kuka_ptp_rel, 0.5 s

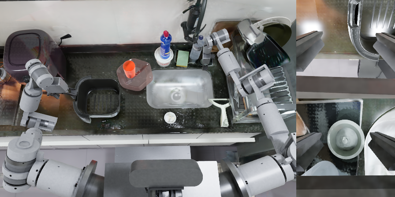R joints 164 -78 -124 -19 29 79 114, 689 -344 29, 20 -20 -96, -97 9 -22, 71. L joints 50 69 -83 -111 -49 139 -51, 392 468 205, -1 -1 -100, -1 -100 1, 74. Camera -14 37 1298, 34 0 -94, -1 -100 0

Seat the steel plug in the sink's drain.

R: PTP_REL {A1 0.11, A2 -0.70, A3 3.97, A4 0.91, A5 -3.76, A6 -0.20, A7 -0.66}
R: GRIP(71.8)
